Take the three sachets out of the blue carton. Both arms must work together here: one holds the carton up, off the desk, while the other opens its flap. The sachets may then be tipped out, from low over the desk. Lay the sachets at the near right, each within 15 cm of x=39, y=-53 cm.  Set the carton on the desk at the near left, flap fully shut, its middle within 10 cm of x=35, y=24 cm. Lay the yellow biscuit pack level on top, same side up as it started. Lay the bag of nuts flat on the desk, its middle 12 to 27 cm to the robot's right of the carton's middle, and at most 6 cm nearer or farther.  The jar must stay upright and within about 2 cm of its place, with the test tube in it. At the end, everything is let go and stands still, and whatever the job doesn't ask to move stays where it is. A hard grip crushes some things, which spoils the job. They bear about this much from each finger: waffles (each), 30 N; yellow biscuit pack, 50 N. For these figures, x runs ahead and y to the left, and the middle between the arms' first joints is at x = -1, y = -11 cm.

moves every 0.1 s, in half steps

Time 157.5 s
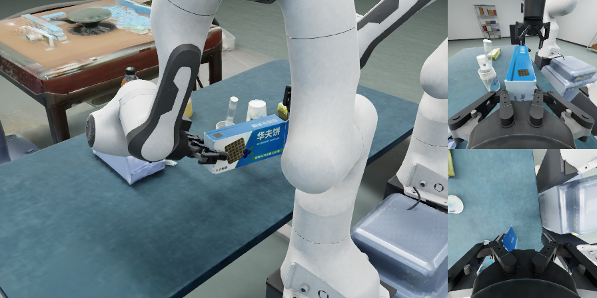C531 R552650526497600500557501418085e650525497 L499652507578543547551501414044e515529451

R542490476501440498500e561518485 L509498501
R544490477500442497500 L510500497
R541490478500446497500 L511500495
R536490477500450497500 L511500495
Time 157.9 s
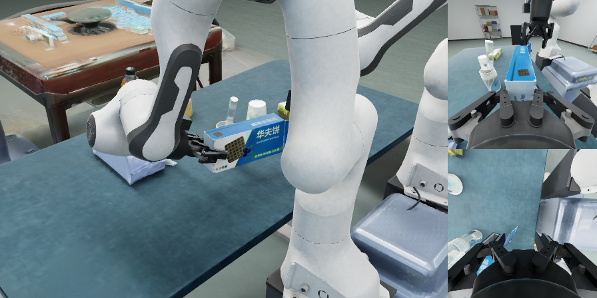C531 R556649522498600500577502436085e656526497 L499652508577542547552500414044e515529451

R529468481500466497500 L509500494
R525446486500478497500 L506500495
R520406500498502499500 L505500494
R515374513500520500500 L502500494
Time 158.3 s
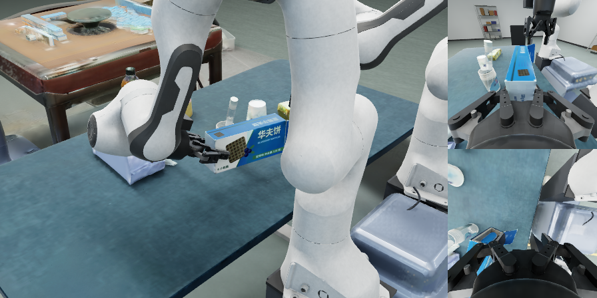C531 R558643520498600498582500442085e663529496 L500652508578542547551500414044e516529451

R511394515502520501500 L502500494
R511426515504514498500 L502498494
R515462513505508496500 L502498494
R518484513505504494500 L502498494
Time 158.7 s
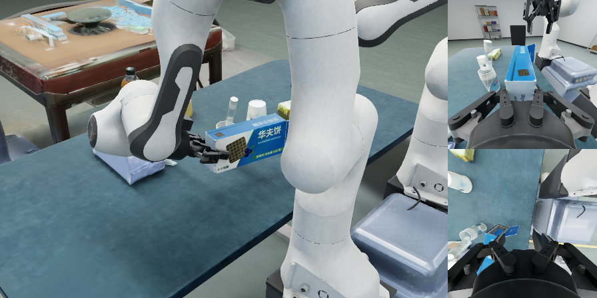C531 R558633521495600498578502437085e671533492 L500652508578542547551500414044e516529451

R515490513503502492500 L501498496
R515492513503502492500 L501498496
R510492510504502495500
R504490505
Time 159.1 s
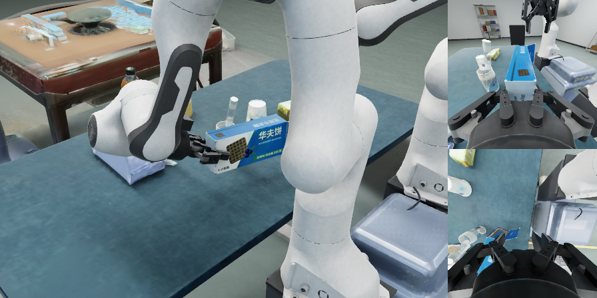C531 R560633522498600499577501436085e671534491 L500652507578542546551500414044e516529451

R502492501
R498496499
hold
hold
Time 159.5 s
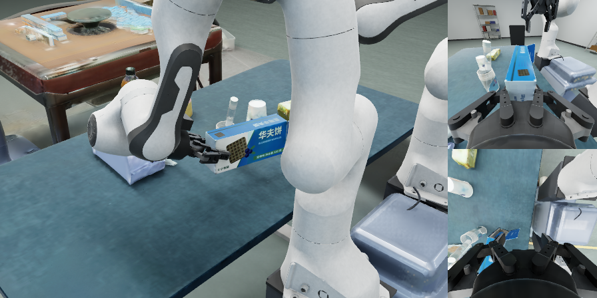C531 R560632522498600499577501436085e672534491 L500652507578542546551500414044e516528451

hold
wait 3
R512494524496498502460
R526486549492496504460
R537480569488494506463
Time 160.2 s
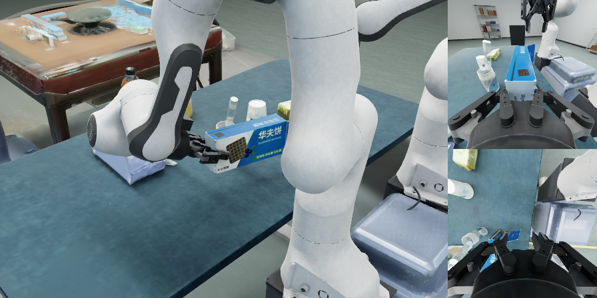C531 R561631525498600498577500436068e672535490 L500652507578542546551500414044e516528451

R544476582486492509473 L525500513492496494490
R550476584486490512482 L550498527482490487490
R549476578486490512491 L566496535477486484490
R551478577486488512500 L577496547473482483490
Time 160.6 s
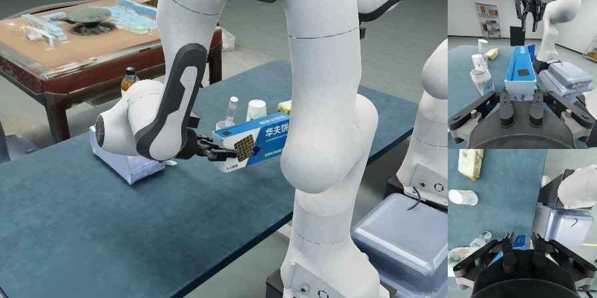C531 R567627538495599491578499437045e674536489 L506652509580540544552491415044e517528451

R549478575486488512500 L580496550470480483490
R547480571486488512500 L577500551470480483490
R546478573486488512500 L575500550470478483490
R546476573485488514500 L574500551467478484490
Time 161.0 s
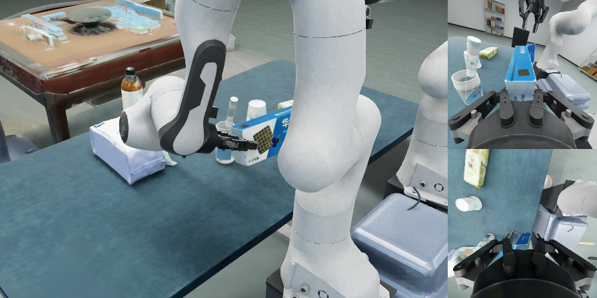C531 R574623550490598485580499440045e674537488 L519651515581538544555474421044e522526452

R541474572486488512500 L571502549469478485490
R542472575485488511500e472478514 L573502549467478484490
R539472578485488511500 L573500549467478484490
R536476576483488510500 L570502546467478484490
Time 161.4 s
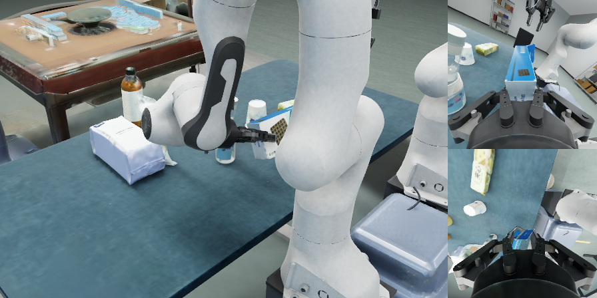C531 R581619561485597480582500442045e672536489 L530650520582536545557457430044e527525452

R536478580483488510500 L572502547467478484490
R536480583481488509500 L573502549469476482490
R534480582481488509500 L572502547470478483490
R535480585481486509500 L573502546467478484490
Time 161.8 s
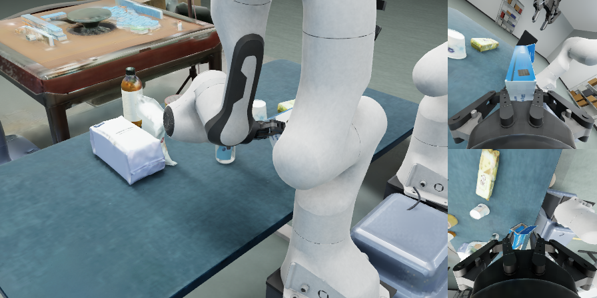C531 R587615572481594473583501444045e668531494 L542650526582534546557442441044e531524453

R538480587481486509500 L573502546467478484490
R536482586484486508500 L571500545467478484490
R537482589484488508500 L573500546467478484490
R537482589484488508500 L573502546467478484490
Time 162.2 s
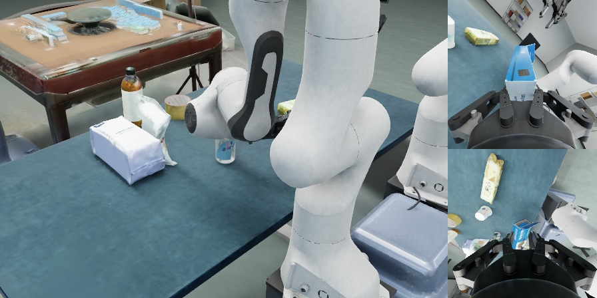C531 R593610583478591466585501447045e664527502 L553649532582533547554429455044e535523454

R536482586484488508500 L571502545467480484490
R525490565486490505500 L575504547467480481490
R511500543490490503500 L577504551465478480490
R501506523493492502500 L567506547469478482490
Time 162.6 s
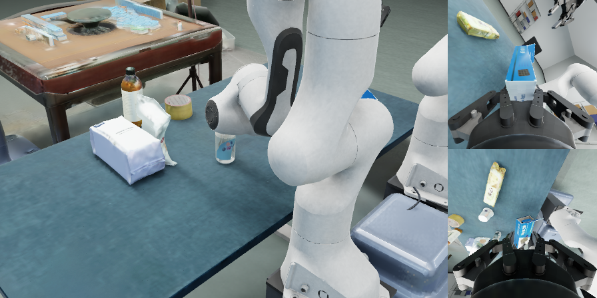C531 R597608592477589461586500449045e659524509 L563648537582531548550420468044e538523455

R496508509496492502500 L570508551467480484490
R495506504498494503500 L572510555466478482490
R495504504498494503500 L563510553469480482490
R493504502498496503500 L565512564467480481490
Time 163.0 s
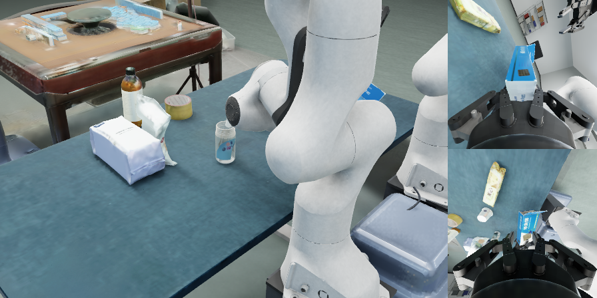C531 R597608593478589460587499451045e658523511 L576647543581531550543411485044e542523457

R493502502 L564514572465480480490
R494502501 L557518571467480481490
R493500500 L556524580468480479490
R494498498 L553530590466480478490
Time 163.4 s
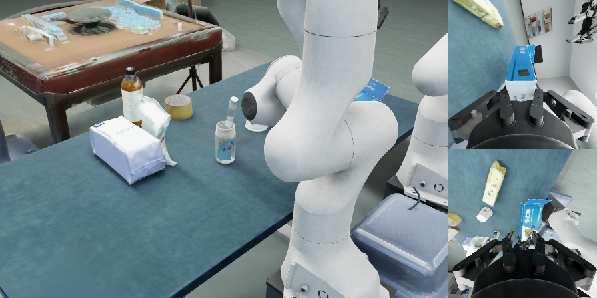C531 R597609593478589459588499452045e657523512 L584647551580530552535406501044e543525461

R496498499 L547532591468480479490
L535538602470480480490
L523544608471482482490
L514550614471482482490
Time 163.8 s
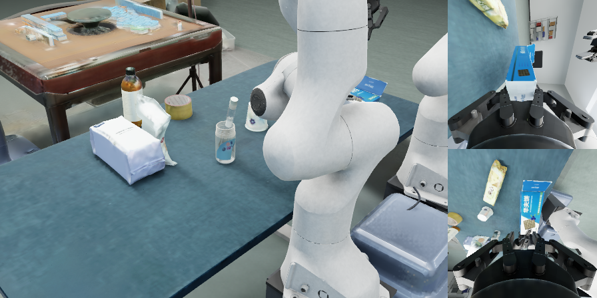C531 R597609593477588459587500452045e657523513 L589649563579530554526405514044e541528469

L508546595476484485490
L510542599470486493490
L513534601462486497490
L517526589466488500490
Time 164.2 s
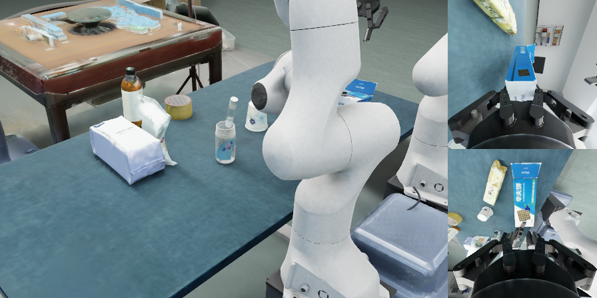C531 R597609593477588459587500452045e657523513 L589652575577533554521406528044e539532476

L523508576461492509490
L526498563457494515490
L520486544449496522490
L515474531450496525490
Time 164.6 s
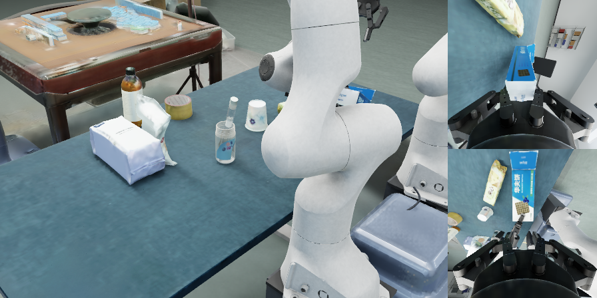C531 R597609593477588459587500452045e657523513 L592650582574550546528416546044e542533477

L496470499457494521490
L480474473467492518490
L467484451478492514490
L458496432483492510490
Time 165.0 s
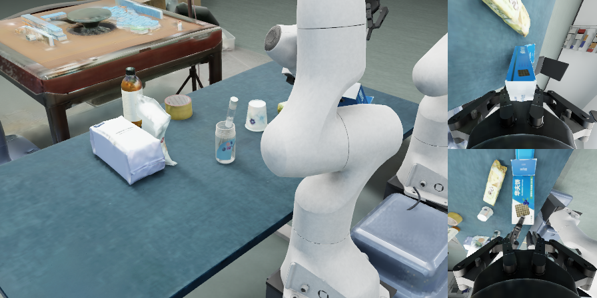C531 R597609593477588459587500452045e657523513 L590646580569561538534426558044e545529472

L455502423487494508490
L453502419488494506490
L454498417489496505490
L457494417490496503490
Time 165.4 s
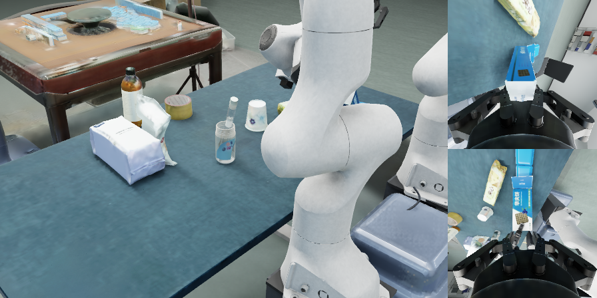C531 R597609593477588459587500452045e657523513 L584646570567565536536429561044e547525464

L456486414492496501490
L456478411493496502490
L457458417501498498490
L461440422509498494490
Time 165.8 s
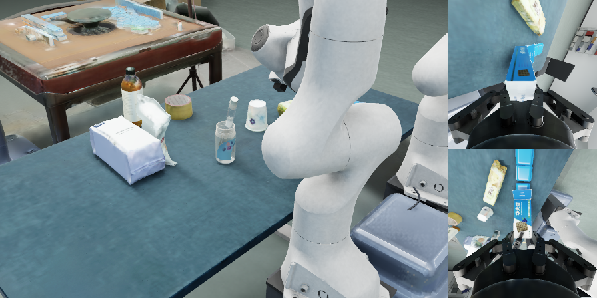C531 R597609593477588459587500452045e657523513 L578643559567565536535430562044e549522453

L467436434513498492490
L469452438525498486490
L471472442534496480490
L479488457530496482490
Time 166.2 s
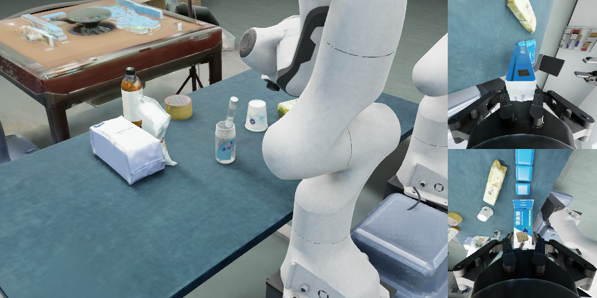C531 R597609593477588459587500452045e657523513 L574636552571558541532423555044e552520442

L478502462530494482490
L481504471530496482490
L483504475532494484490
L483504485524494488490
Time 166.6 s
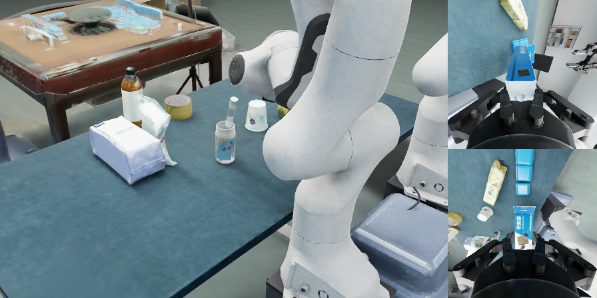C531 R597609593477588459587500452045e657523513 L571636545575544549524412542044e551520440

L485506489520494490490
L488504493518494489490
L488506493518494489490
L485510494518494489490
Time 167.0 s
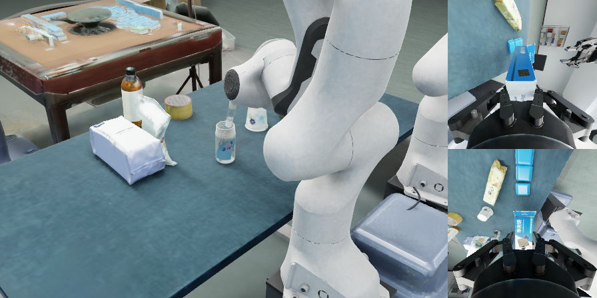C531 R597609593477588459587500451045e657523513 L570635542577536552521408533044e550520440

L483514493517494487490
L484514495515494489490
L487514501511494491490
L490514507508494493490
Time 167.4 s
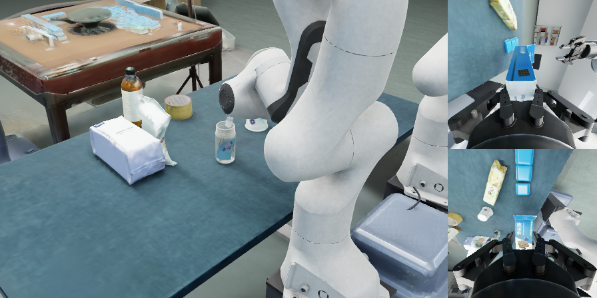C531 R597609593477588459587500451045e657523513 L569636540579530554517405527044e548520442

L493512510504494495490
L495510511502494497490
L493510512502494497490
L493508512502494497490
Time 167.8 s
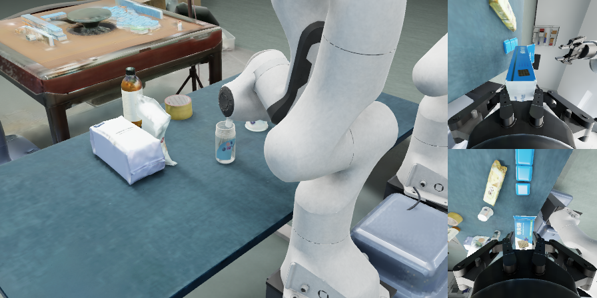C531 R597609593477588459587500451045e657523512 L569636540578528555516405526044e547520443

L495510511500494497490
L497508508
L499504504
L501502506
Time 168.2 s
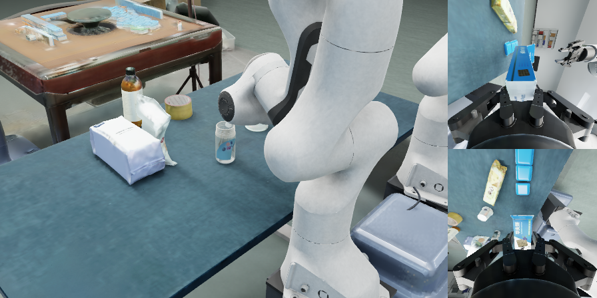C531 R597609593477588459587500451045e657523512 L568637540577527557514405527044e546520444

L502498504
L502498504
hold
hold
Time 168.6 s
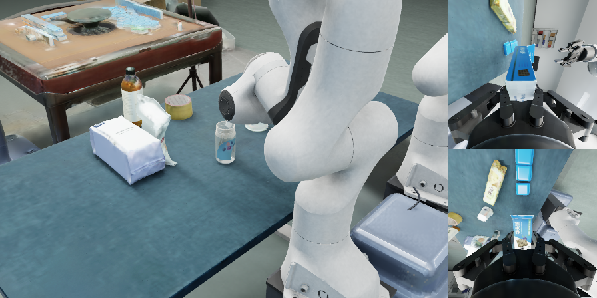C531 R597609593477588459587500451045e657523512 L568637541578527557514405526044e546520445

hold
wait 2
R493526485
R484550471
R479566465
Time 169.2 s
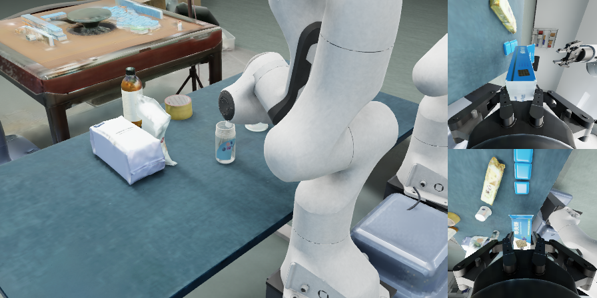C531 R597611591478588458587499452045e657523512 L568637541578527557514405526044e546520445

R472578460
R468582459
R469574465
R471578469
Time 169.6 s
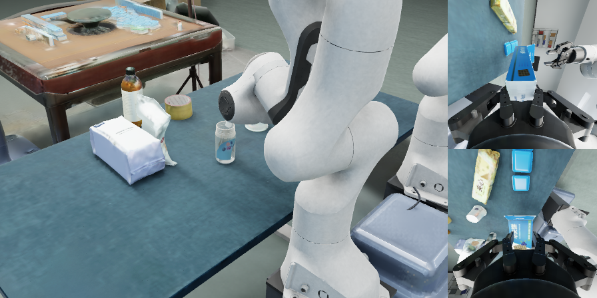C531 R593624584478588458588498452045e657523512 L568637541577528557515405526044e546520445

R474582474
R480566483
R490560500
R497554520
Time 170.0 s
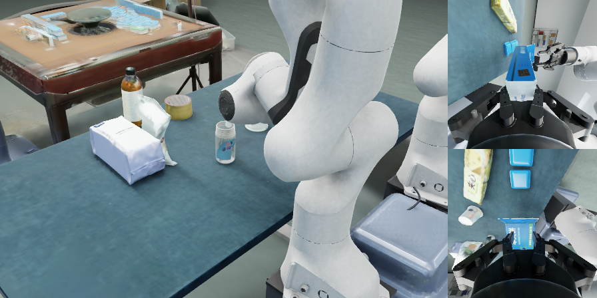C531 R592633581478588459587499451045e657523513 L568637541577528557515405527044e546520445

R506558539
R512564551
R513576549
R513584544
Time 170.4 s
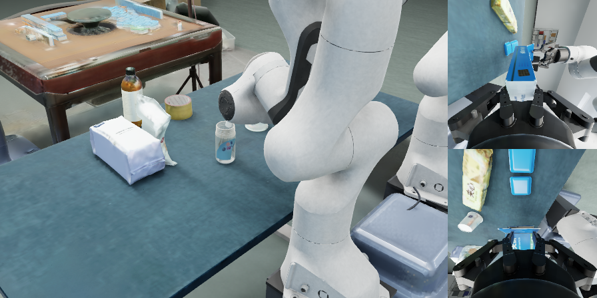C531 R593640584477588459586500450045e653521518 L568637541577528557515405527044e546520445

R503584527
R493584512502494501500
R483568493502494501500
R478554476502494501500
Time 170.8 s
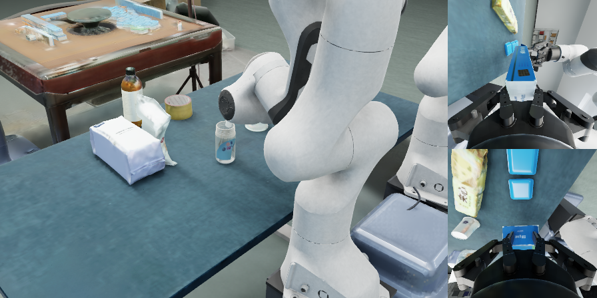C531 R593649584477588459586499450045e647520524 L568638541577528557515405527044e546520445

R475532470502494501500 L503496500
R475518467503494502500 L503496500
R476508472 L503496500
R476500475 L503496500
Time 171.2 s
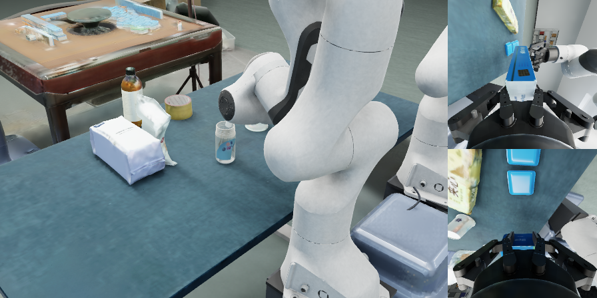C531 R591652581478588458587499452045e647520525 L568638541577529557515405528044e546520445

R479496477 L503494500
R479496477 L504494501
R482496477 L504494501
R484498478 L506494502
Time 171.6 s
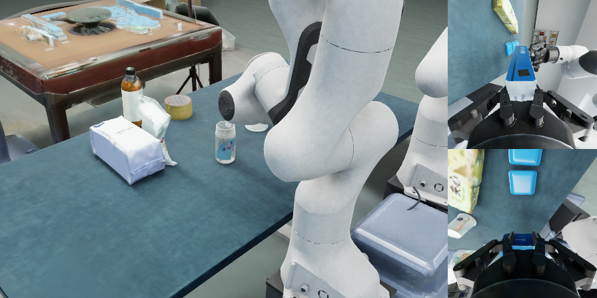C531 R590652580477589460588500452045e647520524 L567638541577529557515405527044e546520444

R492504494 L506494502
R500508507 L506494502
R514510535 L506494502
R528512560 L506494502
R528512563 L503498502
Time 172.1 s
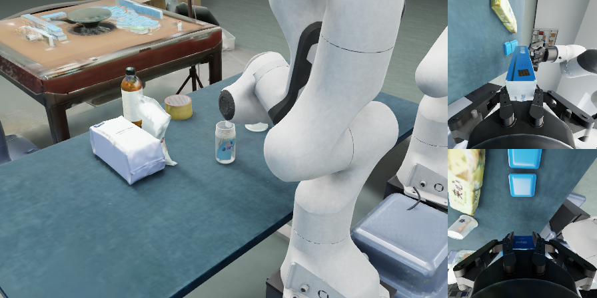C531 R592652583476589460587501450045e647520525 L568637541577528557515405527044e546520444

R536480576498498499540
R542450582497496498540
R539406573498494499538
R536376563500492497529
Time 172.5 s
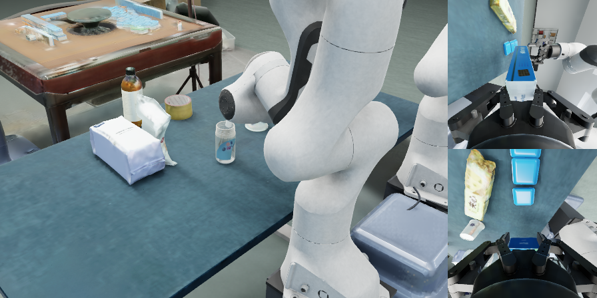C531 R596645592475588459586501450070e647520526 L568637541578528557515405526044e547520444

R528402540500494497520
R518436523500496497511
R514472508
R513494502499496494500
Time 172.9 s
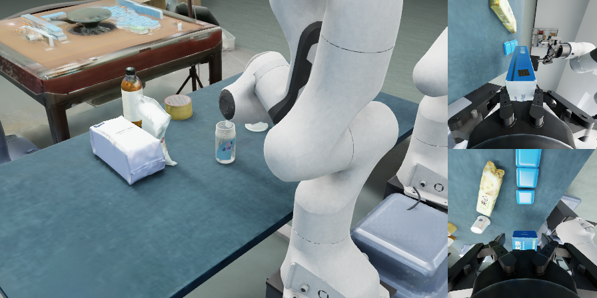C531 R597634596475588460587502450085e650521522 L568637541578528557515405526044e547520444

R515500503499496494500
R514500505499496494500
R511500505
R507500508
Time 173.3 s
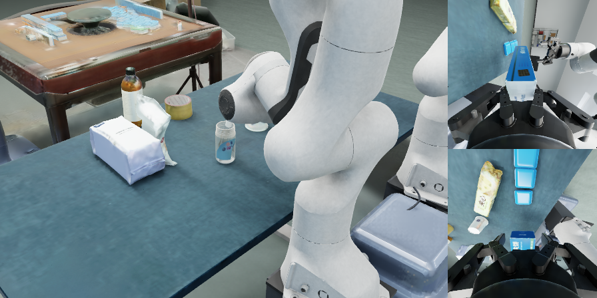C531 R598635595477588459588501452085e650521522 L568637541577528557514405526044e546520444

R504500508
R502500507
R502502504
hold
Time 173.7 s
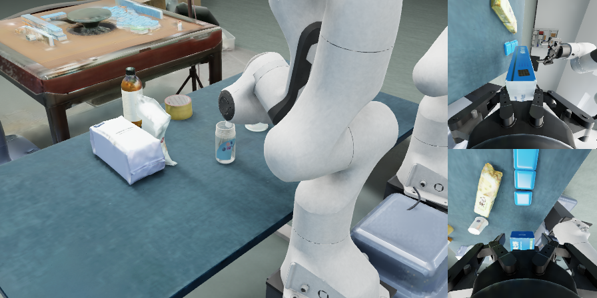C531 R598634596477588459588500452085e649521523 L568637541577528557514405527044e546520445

hold
hold
hold
hold
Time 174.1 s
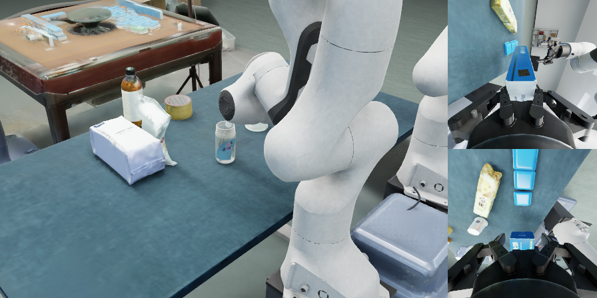C531 R599635596478588459588500452085e649521523 L568637541577528557514405527044e546520445

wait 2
L476504482
L452508465500504500490
L430512449
L443506456
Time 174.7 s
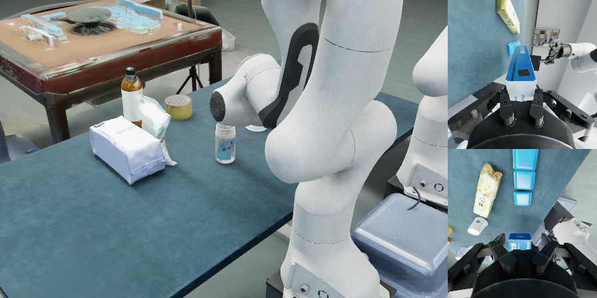C531 R599635596478588459588500452085e649521523 L563639538578529556516405528044e545520444

L441506452
L443506449503506500490
L435508440503508500490
L450504453504506498490
